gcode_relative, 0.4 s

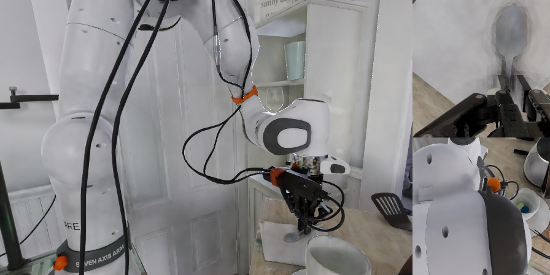R 475 -162 18, 0 -1 -100, 6 100 -1, 15. Camera -7 -447 390, 52 83 -21, 84 -54 -4

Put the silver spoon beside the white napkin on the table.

G91 G1 X-0.5 Y-0.4 Z6.6 A-0.1 B0.1 C0.2 S0.0
